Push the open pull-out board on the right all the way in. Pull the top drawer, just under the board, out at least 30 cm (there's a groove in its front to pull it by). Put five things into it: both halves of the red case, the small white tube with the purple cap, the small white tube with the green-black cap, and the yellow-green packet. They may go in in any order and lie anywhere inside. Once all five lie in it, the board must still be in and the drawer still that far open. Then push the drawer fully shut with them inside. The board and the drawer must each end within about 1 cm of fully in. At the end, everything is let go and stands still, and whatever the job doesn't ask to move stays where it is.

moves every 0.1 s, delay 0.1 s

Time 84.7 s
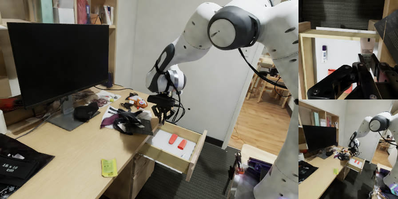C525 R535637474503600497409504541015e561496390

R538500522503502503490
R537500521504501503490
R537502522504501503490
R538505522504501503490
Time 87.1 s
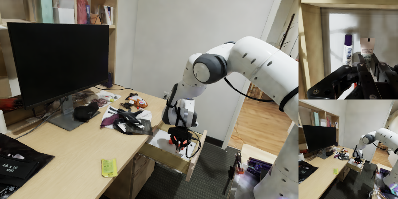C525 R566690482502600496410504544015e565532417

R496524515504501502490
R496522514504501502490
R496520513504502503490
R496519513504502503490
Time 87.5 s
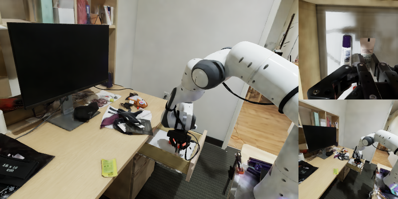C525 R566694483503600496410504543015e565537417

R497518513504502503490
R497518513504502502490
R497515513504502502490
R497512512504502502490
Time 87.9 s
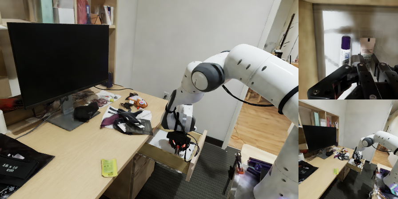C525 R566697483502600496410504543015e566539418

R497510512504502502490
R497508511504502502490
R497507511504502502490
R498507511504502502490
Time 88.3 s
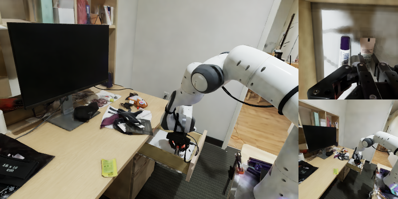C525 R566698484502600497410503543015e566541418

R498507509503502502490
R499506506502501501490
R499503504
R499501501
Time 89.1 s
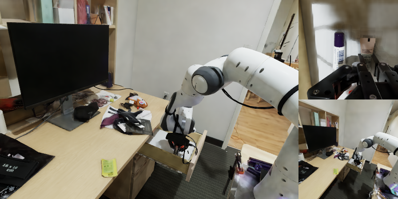C525 R565700486500600500410500544015e567543419

R501498499
R501498499
R501498499
R501498499
R501498499
R501498499
R501498499
R501498499
R501498499
R501498499
R501498499
R501498499500500500515
R501499498500500500515
R501499498500500500515
R500499498500501500506
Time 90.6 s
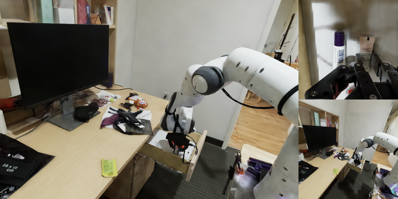C525 R565700486500600500410501544030e567543419

hold
hold
hold
hold
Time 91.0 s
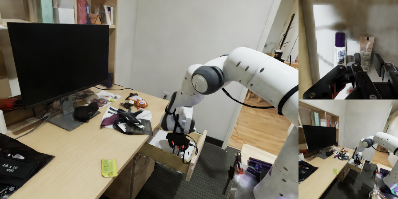C525 R565699486500600499411501545029e567542419

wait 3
R500486501
R500472500
R500454500
R500440499
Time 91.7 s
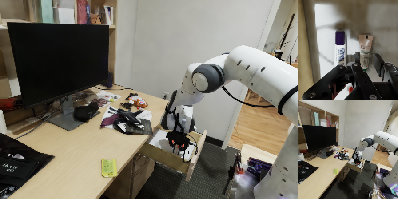C525 R565695487500600501411500545029e567537418

R500430496
R500425493
R501423489496499500500
R501423487496499500500
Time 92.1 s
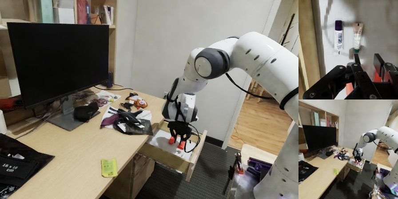C525 R565675489500600503411499546029e566522414

R500424485496499500500
R499425484496499500500
R490430476496497500500
R482434470496496499500
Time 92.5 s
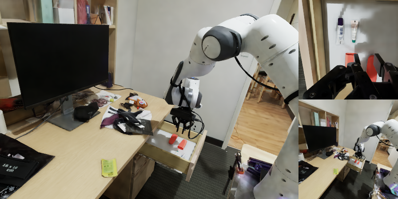C525 R564653488500600503410498544029e566505406

R475450463496494499508
R470463460496493499508
R472475462497493499506
R473484464497493498505
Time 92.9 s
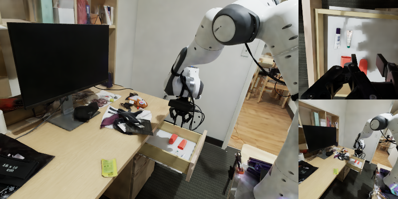C525 R554641477499600502407498537038e567494396

R473489466498492498505
R473491470499492498500
R471492471499492499505
R469492472500492499505
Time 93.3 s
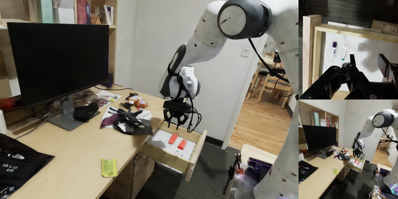C525 R545639466499600499404500530044e566490389

R469492474501493499500
R467493474501493499500
R466493473502492499500
R466493474502492499500
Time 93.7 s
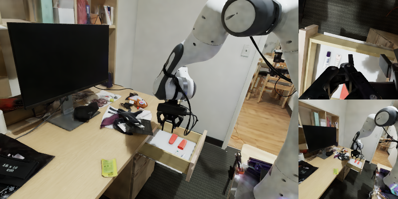C525 R536638456500600498402500522048e564488383

R466493474502492500509
R465493474501492500509
R466493475501493500506
R465493475502493500505
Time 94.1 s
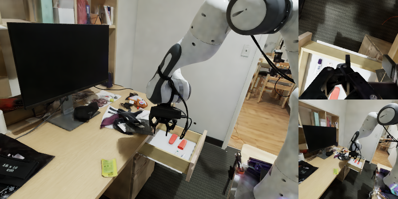C525 R526637445500600498401500513057e563487377

R464494474502492499505
R465494475502492499505
R464494474502492500500
R463494475501492500500
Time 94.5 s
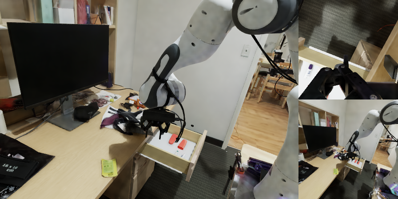C525 R516636435500600499400500505062e562486372

R463494477501493500500
R461494477502493500509
R459494477502492500509
R459494477501492500507
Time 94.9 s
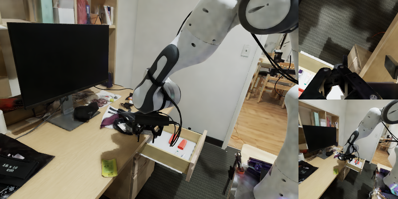C525 R507635425500600499400500497071e561486367

R458495476501492499505
R458495476501492499505
R460496477501493499500
R460498475500493498504
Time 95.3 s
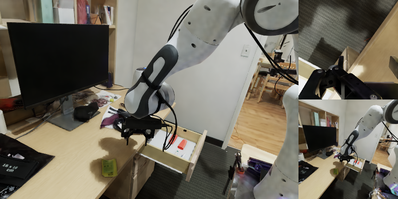C525 R497634415498600500401498488076e560486363

R460499475500493498505
R460500477500493497505
R459504477501492497505
R459507477501492497505
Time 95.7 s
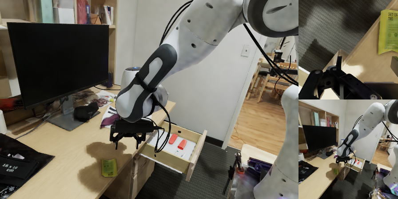C525 R487632405498600499402498480082e559487359

R461510479501493497500
R469510487501495497500
R477516495501497497500
R483520501501498497500
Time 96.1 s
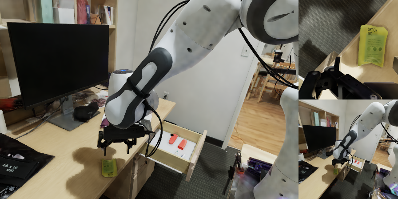C525 R479633398498600499404497474086e556490356

R486523503501499497500
R486522503501499497500
R485520503
R485517504
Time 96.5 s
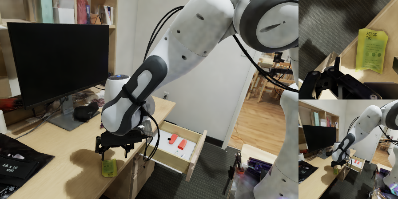C525 R478638396500600500404500472086e553493355

R485516504
R485515505
R485515504
R486514505
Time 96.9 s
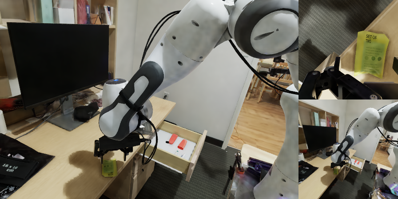C525 R478641396501600500404501471086e551495355

R486511505
R487509506
R487507506
R487506506
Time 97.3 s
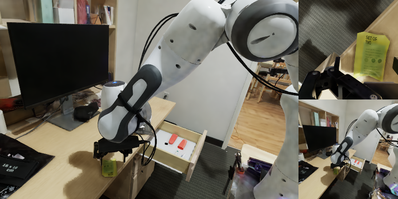C525 R477643396501600500404501471086e550497355

R487506506
R489505505
R493505504
R497503502
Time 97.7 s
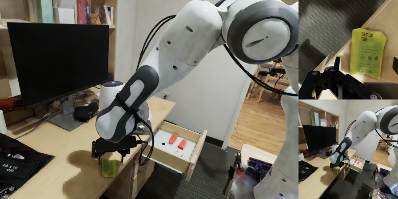C525 R474644397500600500404500473086e549498356

hold
R501498499
R502497499
R503497499
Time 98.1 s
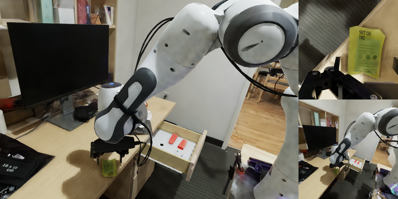C525 R474645397500600501404500473086e549499356

R503497499
R503497498
R503497499
R502497499
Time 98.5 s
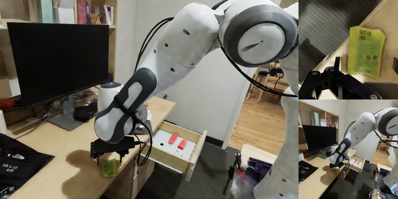C525 R474645397500600501404501472086e549499356

R502497499
R502497499
R502498500
R502498500
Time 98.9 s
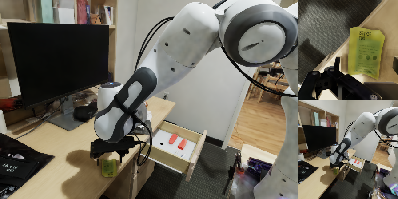C525 R474644397501600500404501472086e549499356

R502499500
R503500500
R503500500
R502500500
R501500501
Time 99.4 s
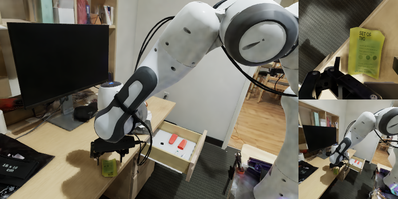C525 R474644397501600500404501472086e549499356

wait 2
R499503500
R498506500
R497507500
R496510500500501500500
R495512500500502500500
R494514500
R493516500
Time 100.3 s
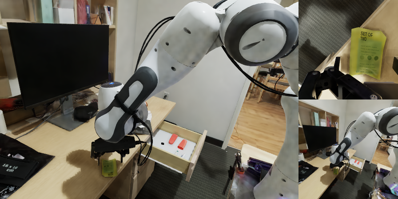C525 R475645397501600500404501473086e549499356

R491518500500502501500
R489516500
R488516500
R487516500
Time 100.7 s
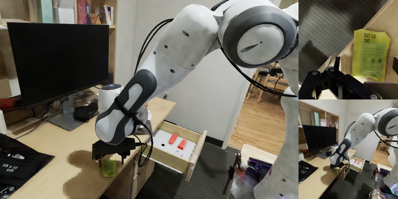C525 R476647397502600500403502474086e548500356

R487517501
R486518501
R486518501
R486518501500501503500
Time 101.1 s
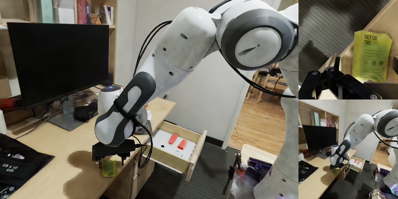C525 R476648397503600500403503474086e547501356

R486518501500502503500
R486519501500502503500
R486519501500501503500
R486519502500501504500
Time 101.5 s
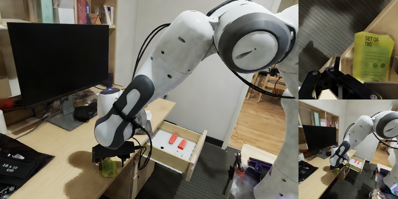C525 R476650397504600500403504474086e547503357

R485519502500501504500
R486519502500501504500
R486519501500501504500
R487521501500501503500
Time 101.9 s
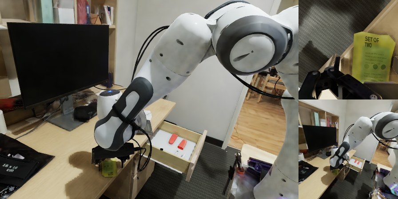C525 R476651397503600500403503475086e546504357

R488523501500501503500
R488525501500501503500
R489527501
R490529501
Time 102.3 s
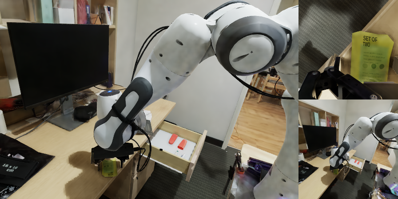C525 R475651397503600500403503475086e546504357

R500500500500500500500
hold
hold
hold
R500501499500500500460
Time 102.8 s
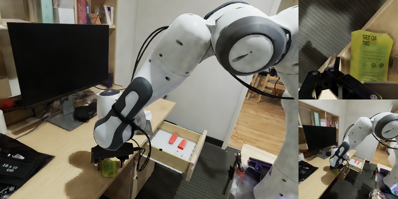C525 R475651397502600500403502475086e546504357

R500501498500500500460
R500501498500500500460
R503505499500500499460
R504507500500500499460
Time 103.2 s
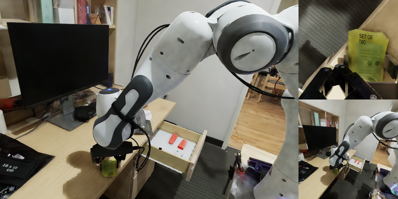C525 R474650397502600501403502475059e546503357

R505508500500500499460
R504508500500500499460
R504508500500500499460
R505508500
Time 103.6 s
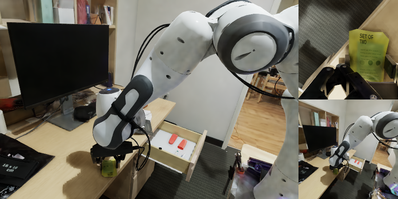C525 R474650397502600501403502475058e547502356

R505508500
R504508500
R504508500
R504508500
R504508500
R504508500
R504508500
R504508500
R504508500
R504508500
R504508500
R505494500
R505479500499501500490
R507460506499503501490
R506441510499504502490
R510443520498506503490
R515452528498508504490
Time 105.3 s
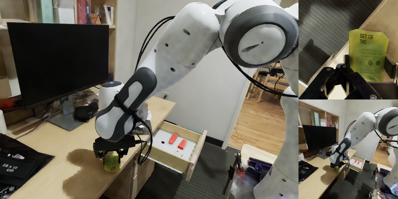C525 R476640401502600501402502478058e550497356

R519466532499508504490
R521481536499509504490
R519490538500509504490
R516494539500508505490
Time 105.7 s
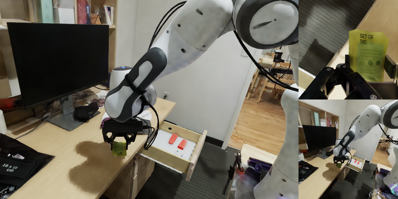C525 R484633411501600500401501488058e555491360

R513495541501508506490
R512495543501508507490
R511494543501508507490
R511494545501508507490
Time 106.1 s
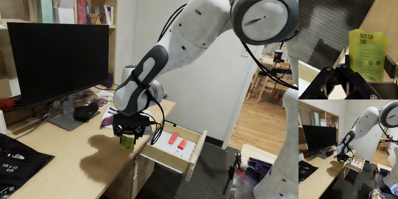C525 R491634423499600499400499498058e556490365

R510494546502508507490
R510494545502507507490
R510494546503507507490
R511495547503508507490
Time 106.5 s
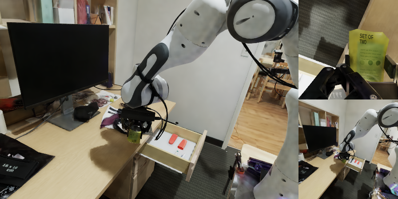C525 R498634435497600499400497508058e558490371

R510496546503508507490
R512497547503507507490
R513498548503507506490
R513499547503507506490
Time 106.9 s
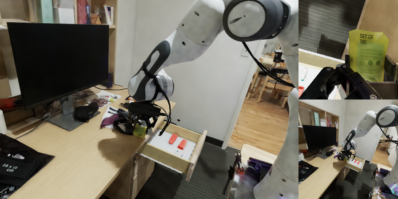C525 R505633447493600500402493517058e559490376

R514500547503507506490
R515501548504507506490
R515502547504506505490
R517504546504506505490
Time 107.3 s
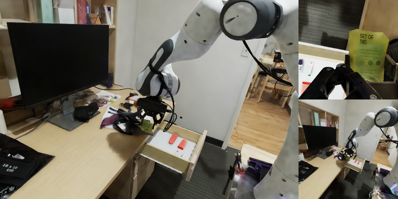C525 R514633458491600501404491526058e561490382

R518504545504505505490
R517504545504505505490
R520505544504505505490
R521505543504504505490
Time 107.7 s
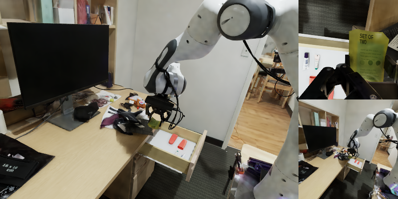C525 R524635468489599502406489533058e564491388

R522505541504504505490
R524505540504504504490
R526506539504504504490
R526506538504503504490
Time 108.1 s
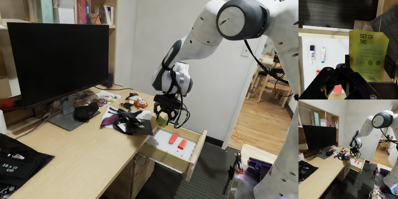C525 R535636476488599502409488539058e567492393

R526508538504503504490
R527510539504503504490
R526512539505503503490
R523520538505502503490
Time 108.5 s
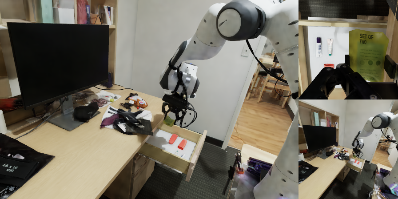C525 R546639482486599503411486543058e570493399

R520528536505502503490
R516533534505502503490
R509541531505501502490
R502547529505500502490
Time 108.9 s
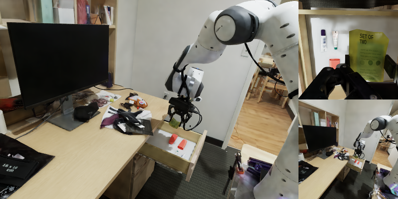C525 R555646487485599504412485546058e571499406

R497549527505500501490
R493551525505500501490
R491552524505500501490
R489551523505499502490
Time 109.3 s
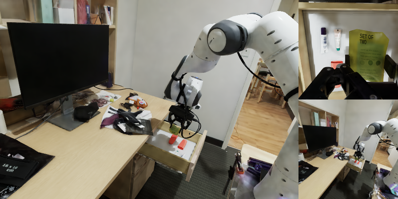C525 R556660489485599504412485546058e570509412

R489552523505499502490
R490552523505500502490
R490551523505500502490
R490552523505500502490
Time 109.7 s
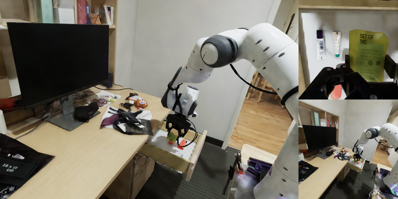C525 R554674489485599503412485545058e569520417

R490551522505500502490
R491548522505500502490
R492538521505500503490
R492532520505501503490
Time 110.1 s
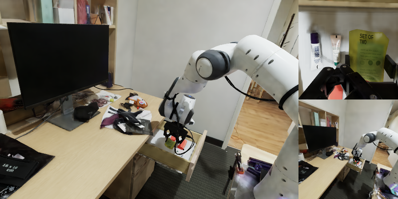C525 R554687490486599503412486545058e569532419

R493526520505501503490
R493522519505501503490
R494520518504501503490
R494517517504501503490
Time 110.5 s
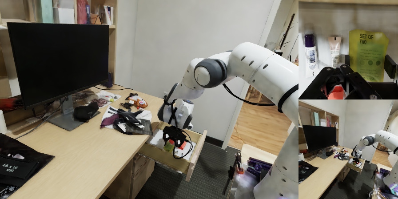C525 R553694491486599504412485545058e569539420

R494515516504501503490
R494514515504501503490
R494514514504501502490
R495514514504501502490
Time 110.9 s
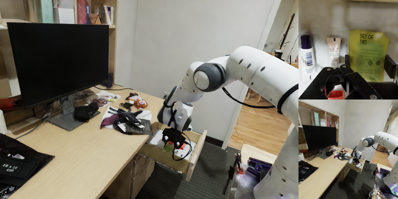C525 R553697491485599504412485545058e569542421

R495511514504501502490
R495508514504501502490
R495505514504501502490
R496504514504502502490
